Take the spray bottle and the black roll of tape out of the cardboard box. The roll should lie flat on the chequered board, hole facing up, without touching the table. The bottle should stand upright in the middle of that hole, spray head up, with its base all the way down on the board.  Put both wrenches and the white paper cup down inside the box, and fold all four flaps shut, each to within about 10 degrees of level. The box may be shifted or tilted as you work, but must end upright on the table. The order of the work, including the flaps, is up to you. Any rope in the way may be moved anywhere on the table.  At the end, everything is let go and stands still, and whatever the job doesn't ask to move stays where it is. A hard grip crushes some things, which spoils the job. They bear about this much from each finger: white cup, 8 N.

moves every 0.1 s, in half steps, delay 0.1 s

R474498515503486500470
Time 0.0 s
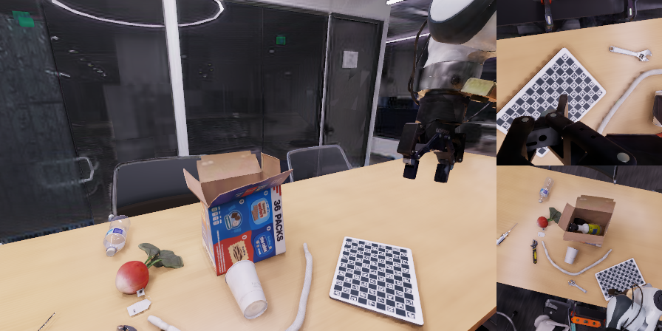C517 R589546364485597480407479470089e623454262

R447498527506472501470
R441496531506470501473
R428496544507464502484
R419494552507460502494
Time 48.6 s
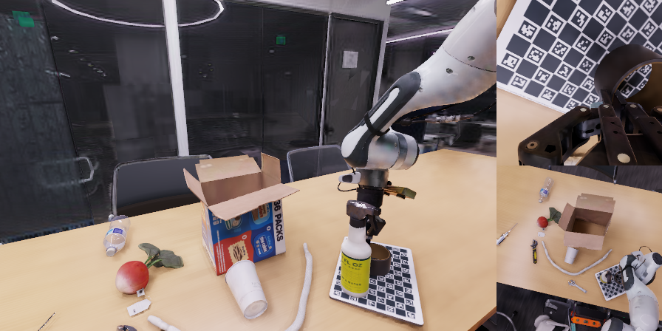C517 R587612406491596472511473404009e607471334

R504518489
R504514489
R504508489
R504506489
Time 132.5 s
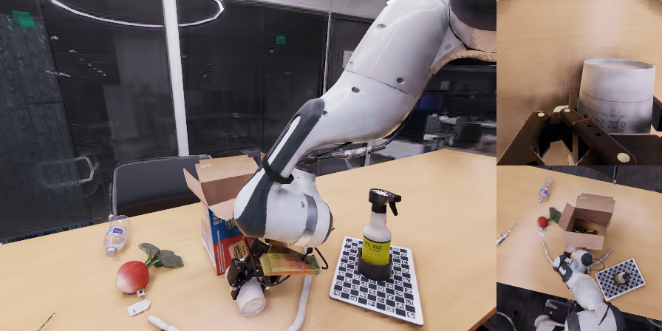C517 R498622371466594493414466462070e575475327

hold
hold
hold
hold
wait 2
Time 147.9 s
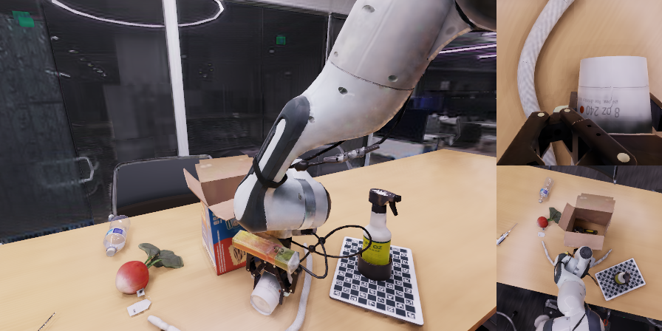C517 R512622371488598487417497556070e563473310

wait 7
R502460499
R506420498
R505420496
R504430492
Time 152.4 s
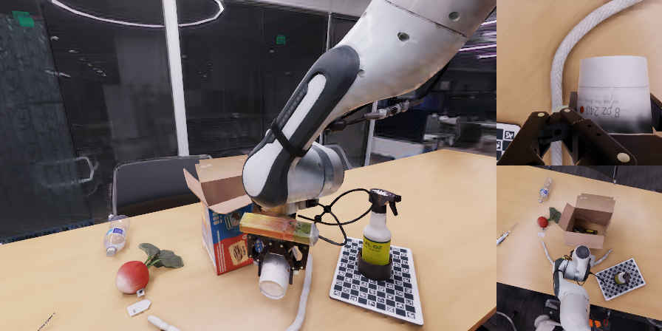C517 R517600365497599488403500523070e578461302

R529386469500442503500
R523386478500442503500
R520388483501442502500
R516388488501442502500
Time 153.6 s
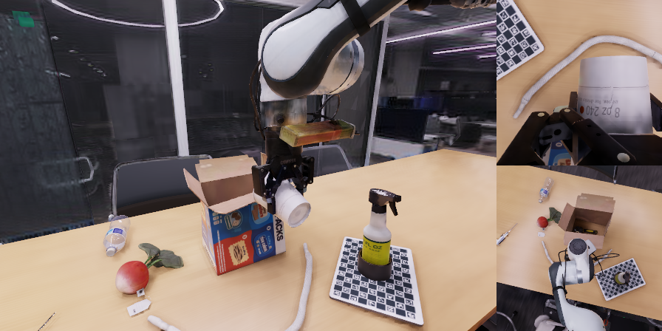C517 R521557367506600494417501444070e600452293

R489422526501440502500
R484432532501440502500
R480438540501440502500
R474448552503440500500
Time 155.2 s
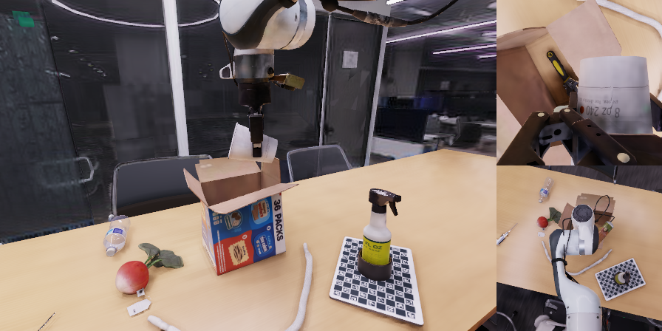C517 R505537401503600506505506400070e581460305

R442494556498458507500
R438494564498454507500
R444494549496462508500
R442496556495460506500
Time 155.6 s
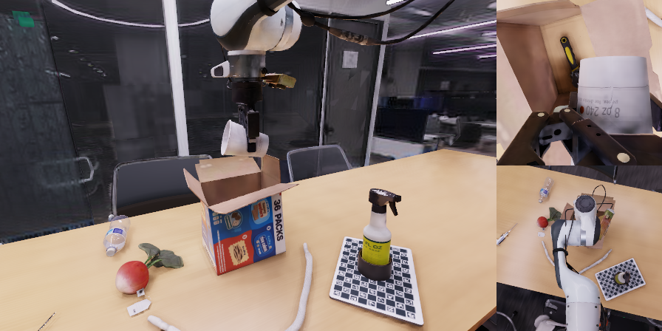C517 R500536410501600508524507403070e575466311

R441502561495458506500
R439520563495458506500
R442538563496460505500
R451566549495470504500
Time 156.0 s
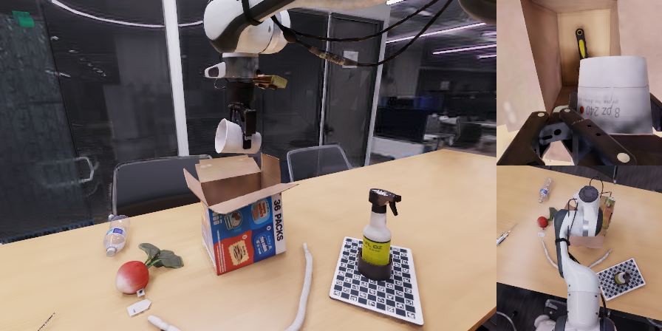C517 R496538418500600507542506409070e570473318

R459582535497478502500
R466574521495484504500
R468576514498490504500
R471576511498494504500
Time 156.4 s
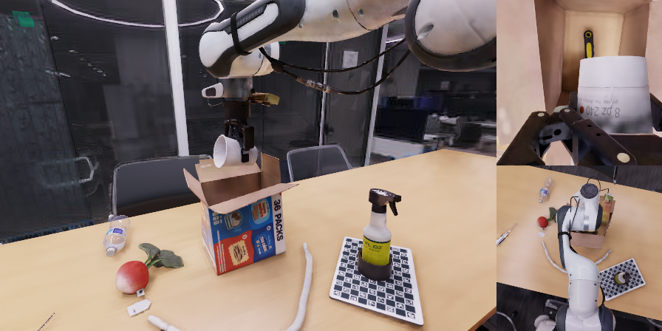C517 R494550422504600506549503413070e566480324

R476580511
R482588509501498504500
R486596508502498503500
R488594504
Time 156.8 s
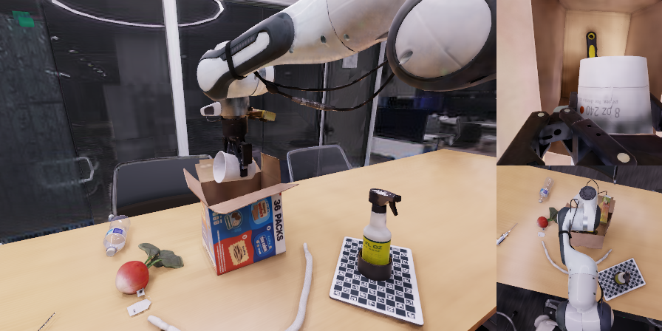C517 R493563424505600506549502413070e563484326

R491594502503498500500
R493594500
R493586500504500499500
R496588501507500500500
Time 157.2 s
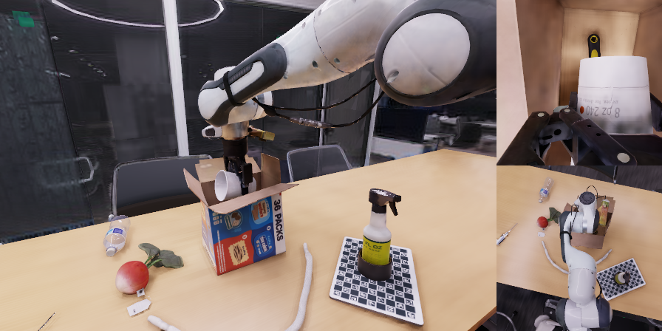C517 R494577425507600506549501413070e561488327

R497590502509500498500
R497582500509502498500
R496586498508502497500
R496586498509502498500
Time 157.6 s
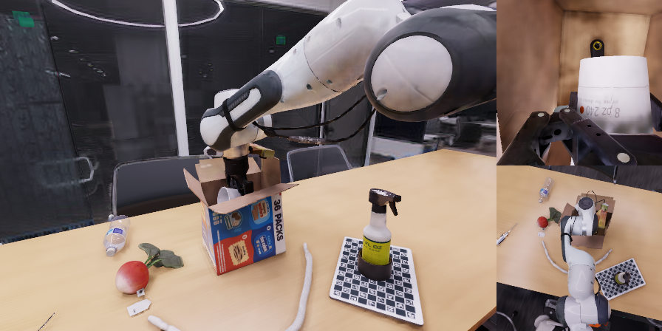C517 R495590426510599508549502413070e559492329

R494570499507502500500
R497564500507502500500
R497556502506502501500
R497548502506502501500
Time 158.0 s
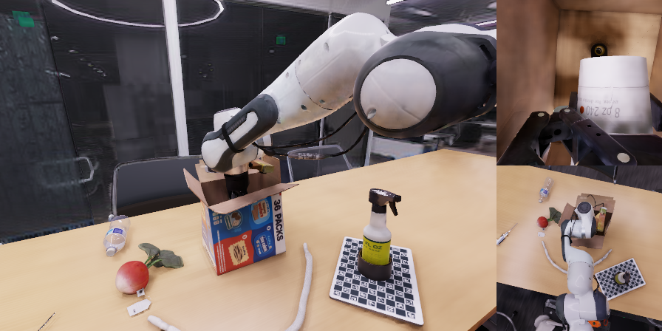C517 R496601427512599509548502413070e557496330

R496536501507502502500
R497530502505502504500
R497524502505502504500
R497522502
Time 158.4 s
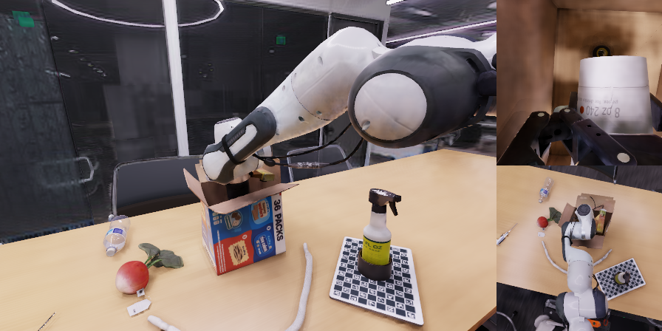C517 R497606427512599510548503412070e556498330

R497520502
R497520502
R497520502
R498522504
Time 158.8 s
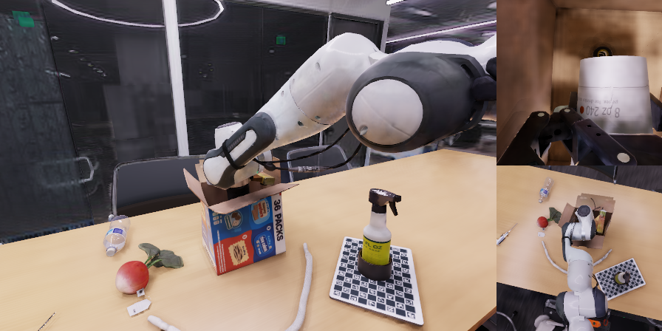C517 R497609427513599511548503412070e556499331

R497516502
R494510502
R493504500
R493502500
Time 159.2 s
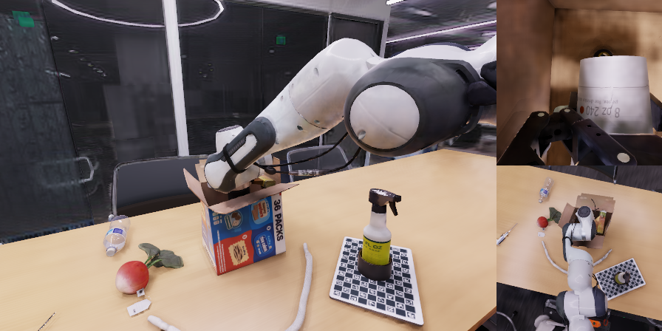C517 R498611428513599511548503412070e556500331

R493500500
R493500500
R493502498
R496502495
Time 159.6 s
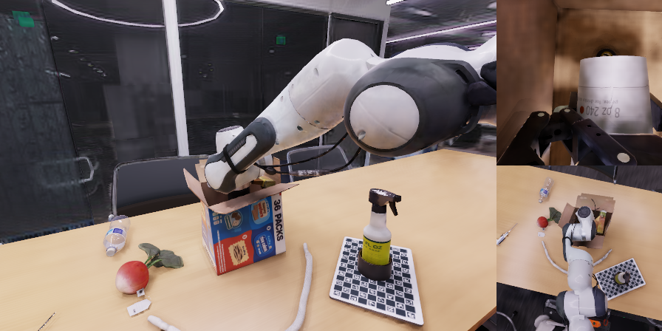C517 R497611428512599512548505412070e555500331

R498500494
R498498494
R499496496
R500494497
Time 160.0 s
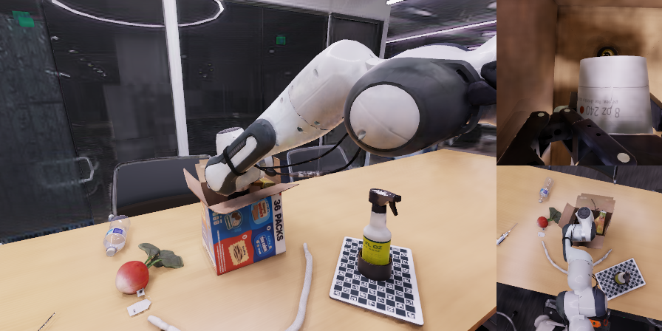C517 R497612428511599512548506412070e556500331

R500494497
R502494496
R502496496
R503498498
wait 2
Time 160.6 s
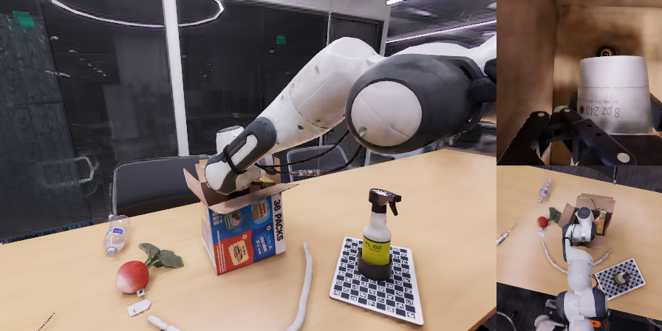C517 R497611428511599512547506412070e556499331

hold
hold
hold
R498500501502500499508
R498500501502500499508
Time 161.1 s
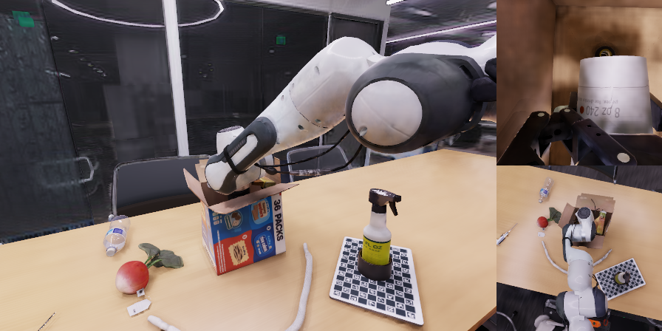C517 R497611428511599512547505412072e556499331

R498500501502500499505
hold
hold
hold
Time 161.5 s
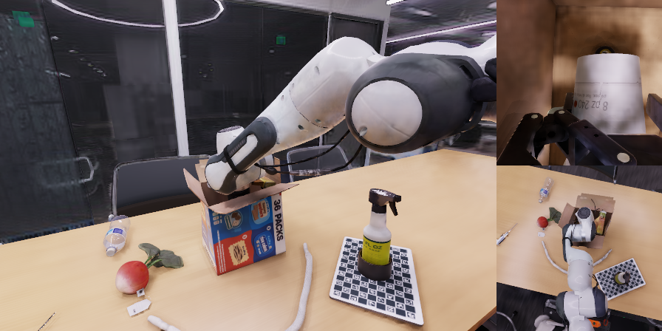C517 R497611428511599512547505412078e556499331

hold
hold
hold
hold
hold
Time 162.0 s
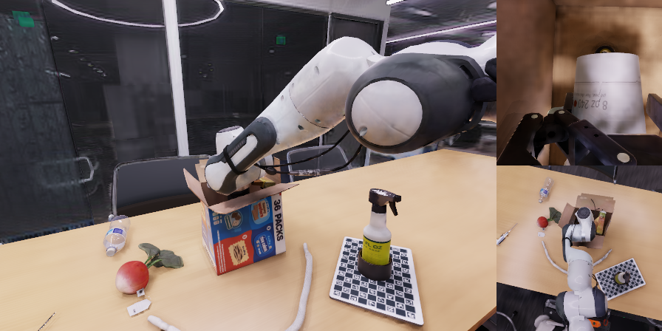C517 R497611427511599512547506412078e556499331

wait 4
R496464498498500501500
R490430493
R484392489495498504500
R484366482492498503500
R489352478488496504500
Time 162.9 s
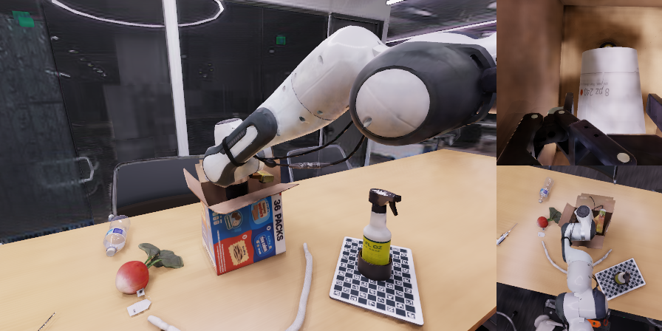C517 R494601428509599513547507412078e557495329

R491348477486496505500
R489350476488494507500
R487354475487494510500
R479360468495494514460
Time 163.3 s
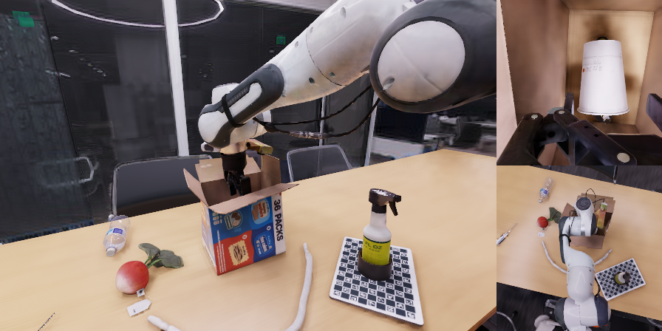C517 R492578426507599511547507412078e561486326

R473364463501496514460
R467366452510500517460
R467370439518504517460
R479412446514504512460
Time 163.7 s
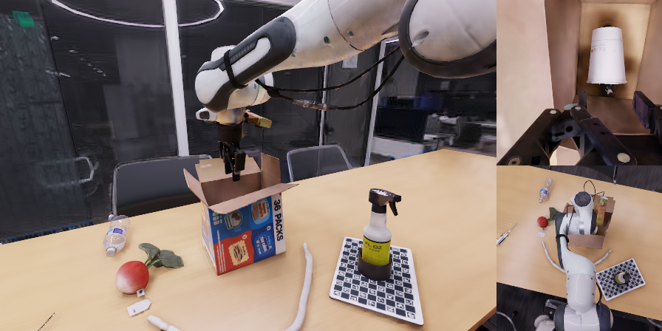C517 R487556424499598518546516413044e565479321

R494454455508502507460
R507490472501502502467
R513508490500502500477
R510512497500500500487
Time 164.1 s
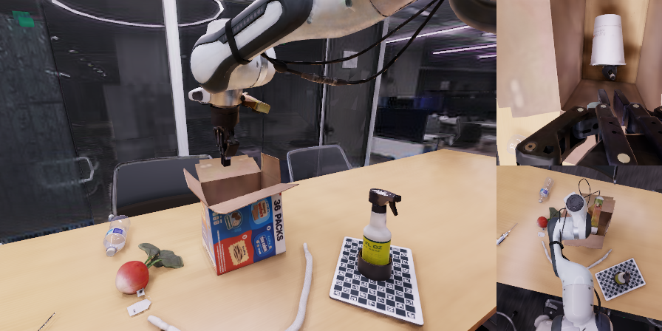C517 R485550419496598521544520413004e568472316

R508508497
R504502495
R502496496
R500492497
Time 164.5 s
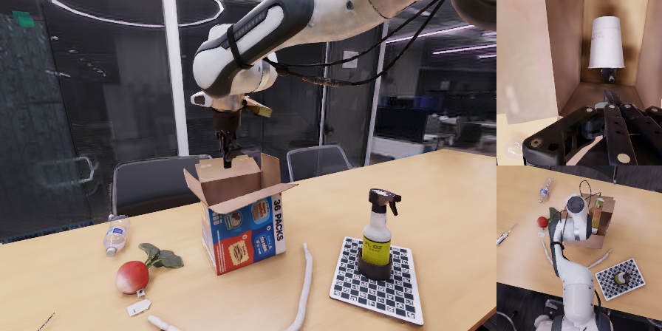C517 R486551419496598521544521412000e568472316

R500494497
R499496498
R499500498
hold
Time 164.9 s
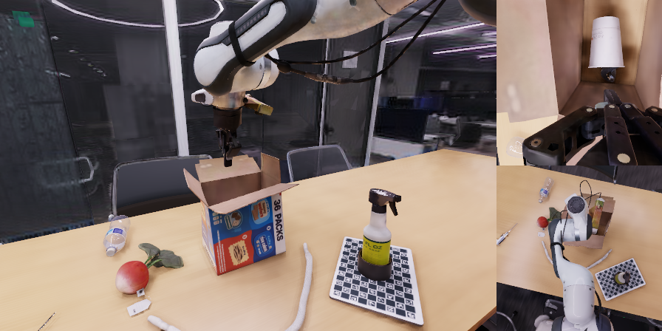C517 R486550418496598521544521412000e569472315

hold
hold
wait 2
R477498482507502502500
R453496463514506505500
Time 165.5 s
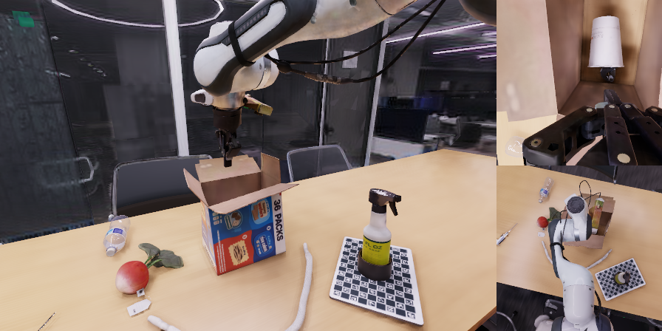C517 R486550418496598522545521413000e568471314

R432494446520510507500
R423492433524514509500
R426488430526514511500
R432486436526516511500
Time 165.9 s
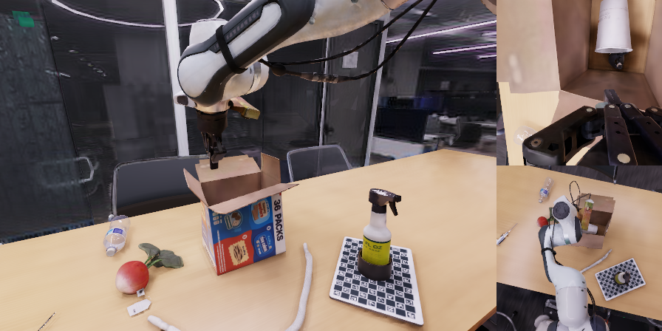C517 R473550410493594533542532415000e567470310

R439486441526516511500
R439486445526516511500
R438488447524516512500
R435500449525516514500
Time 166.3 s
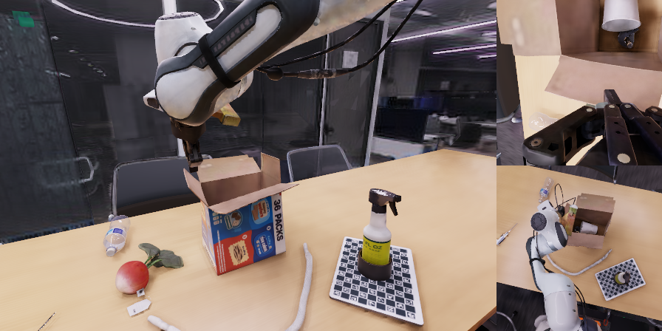C517 R462548400492589545536545418000e565469303

R433510453525516514500
R454512472520514510500
R465542496513512508500
R474566519509510506500
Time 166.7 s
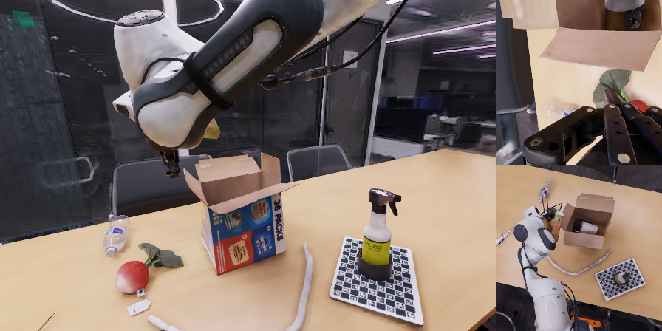C517 R454549391490584554531554422000e562470299

R483560530506508505500
R496558538505506504500
R505550541505506504500
R532518543504506505500
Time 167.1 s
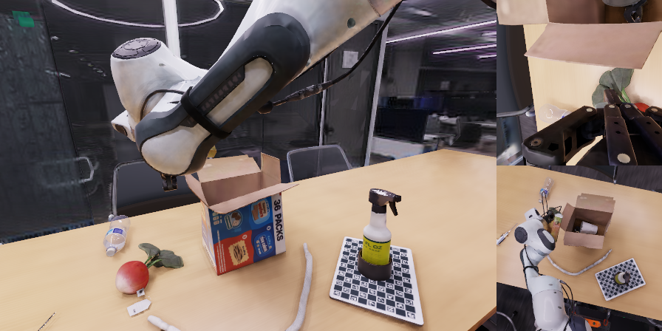C517 R454559395491583556529556422000e559472300

R553490545502506503500
R557474540501504504500
R567466543
R573468548496498505500
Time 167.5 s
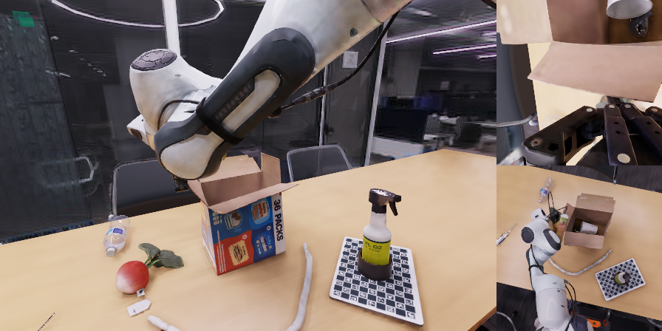C517 R460558400491582557528557422000e561471301

R568476544495498504500
R571492549488490507500
R571506549480484510500
R556512538478484511500
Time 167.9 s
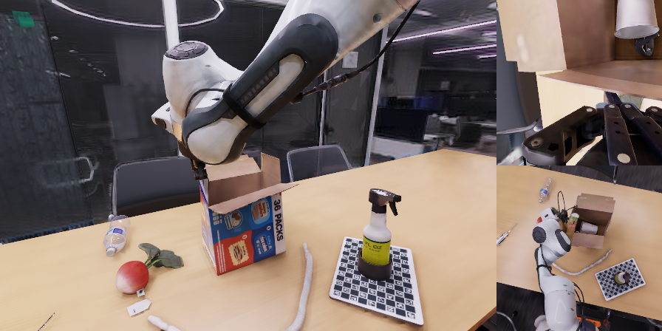C517 R470556408488584553530554422000e567468304

R552528533476484511500
R545544524476486511500
R539562516474484512500
R538572514475486513500
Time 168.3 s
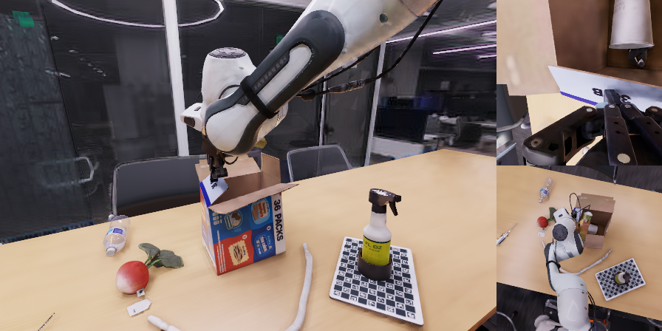C517 R478561413481589542535546419000e571467309

R524554512483490510500
R510534510490496507500
R528488531490498510500
R551452552488496514500
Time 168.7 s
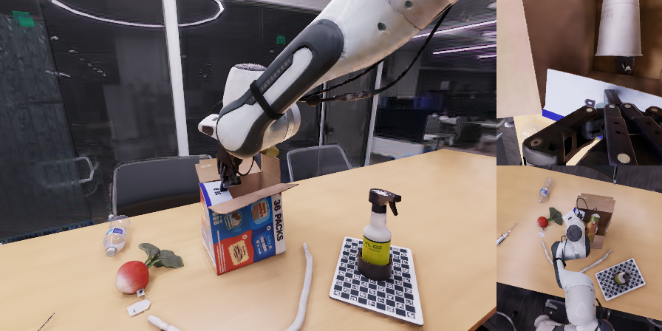C517 R483567414477591535538542418000e575466313

R582424576485496516500
R601404589482496516500
R606394586479494516500
R598394579479492516500
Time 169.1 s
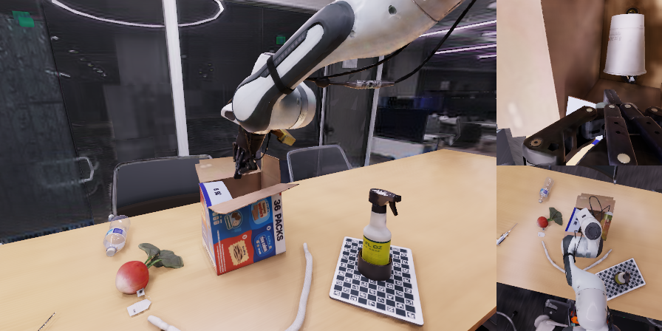C517 R497557426471591530538539416000e582464315

R582410566482492516500
R567430557484494515500
R557446550485494514500
R531464535488496511500
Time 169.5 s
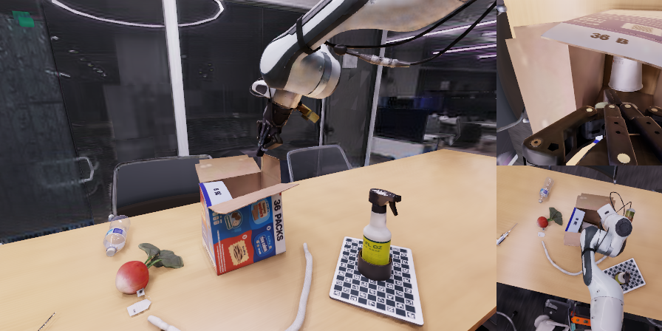C517 R512545435466591523538536415000e589463317

R535478531490496510500
R545490531492498509500
R563498535492498509500
R553498531493500508500
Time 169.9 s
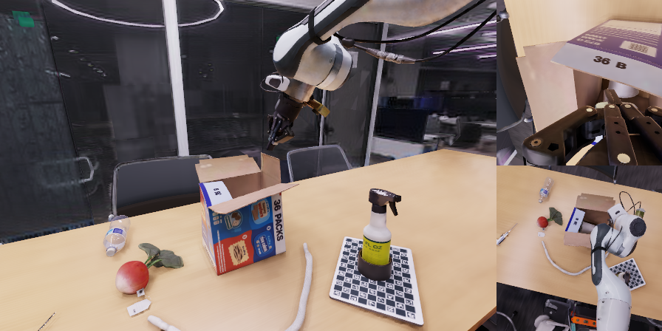C517 R520544439465591521539535415000e591463318

R542520533493500508500
R528540534493500508500
R494564529493498508500
R469582525495500506500
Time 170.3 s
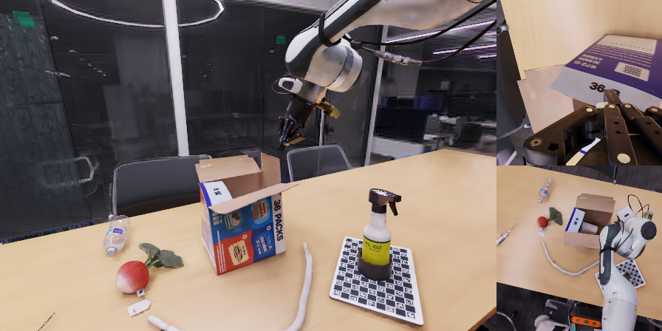C517 R528547442465592520539533414000e592464320

R459568525498500507500
R437538509499502508500
R422508493499502508500
R424488489500502510500
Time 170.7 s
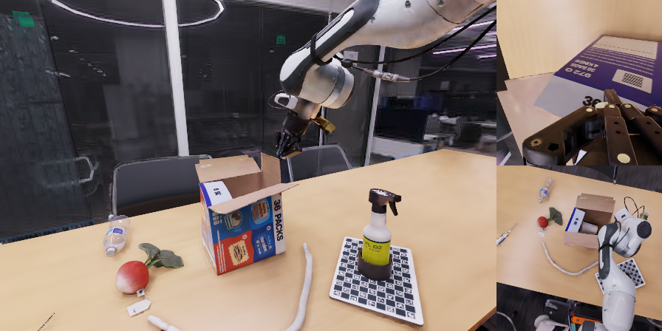C517 R522557442465592518541532415000e590466324

R423498487500504510500
R432512488499504508500
R440524490499504508500
R453528497498504507500
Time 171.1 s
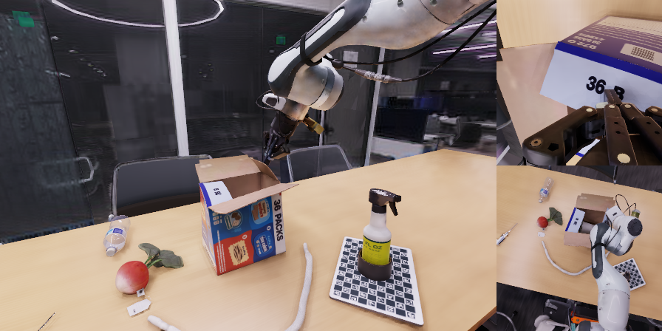C517 R512557438463591518542534416000e588467323

R466534501496502508500
R474534505496500511500
R479532508494500512500
R482528509495498514500
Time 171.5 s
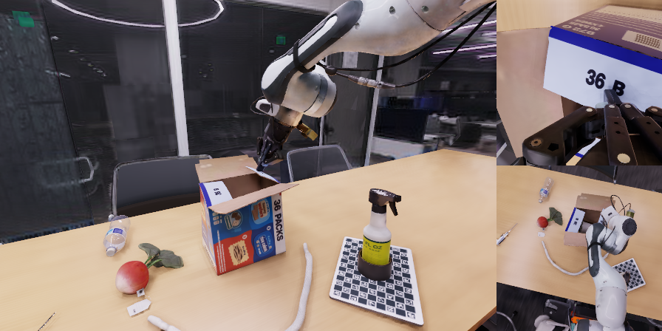C517 R509561435462591516543533416000e587468324

R484524512497498512500
R487522512497498512500
R487520512497498512500
R486520511497498512500
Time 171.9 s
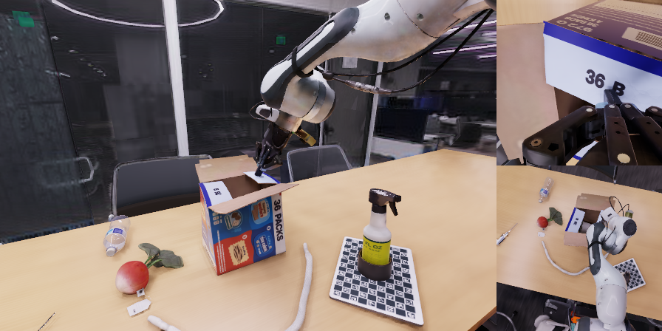C517 R507565435459590513545533417000e586469326

R487516512497498510500
R488510514497500510500
R489506516499502508500
R489504516499502508500
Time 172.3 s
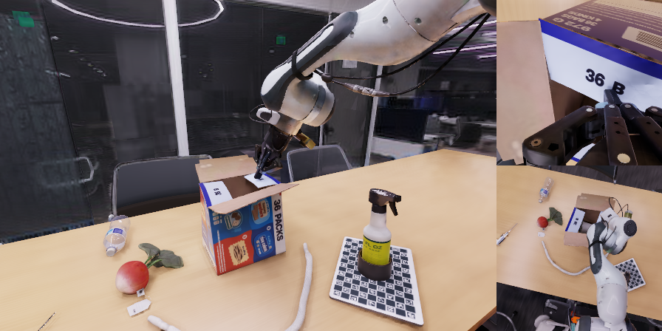C517 R507566434458590512546533418000e586470327

R489504516499502508500
R489504516499504508500
R492504516498502507500
R494502515
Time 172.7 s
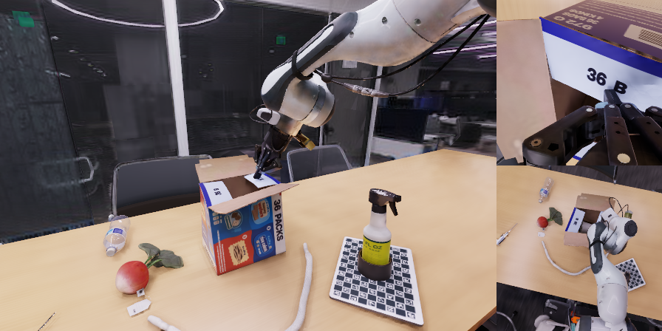C517 R506566435456589512545533417000e587470327

R496502511
R498502507
hold
hold
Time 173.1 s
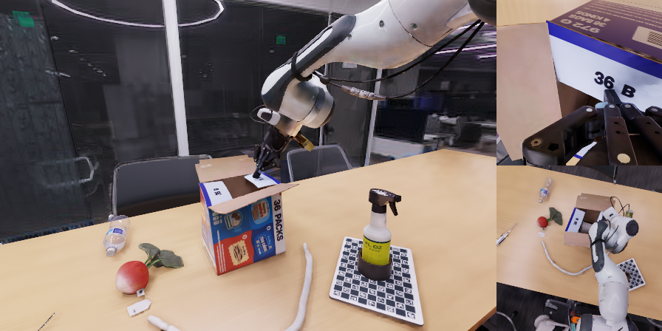C517 R506566437455588512544534417000e587471329

R501502494
R501500494
R501500494
R523474528498492511500
R544446559499486523500
R552438586501486529500
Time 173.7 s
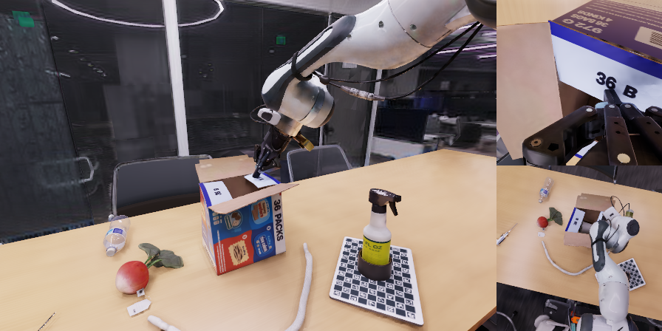C517 R507565439451587510545535418000e588472330

R549440603504488529500
R532452601506490528500
R508472598509492526500
R494486599509494523500
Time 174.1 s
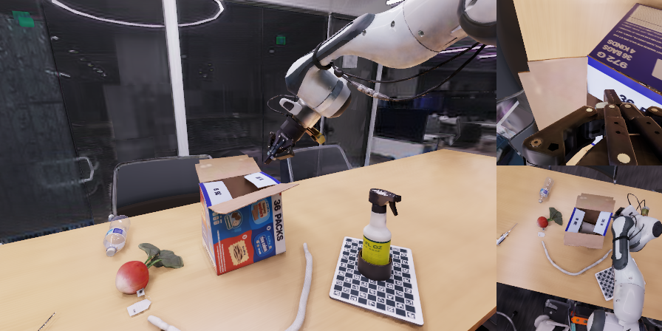C517 R516557453439579510543544421000e594477337

R489494603511496522500
R486494582509496518500
R487496587509496518500
R487496590510498520500
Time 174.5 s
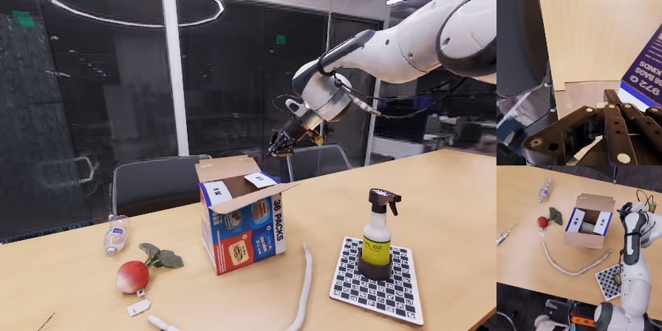C517 R517558467432572513540552424000e595488346

R488494594510498520500
R468516574510500517500
R446536555510502513500
R438542534509502508500
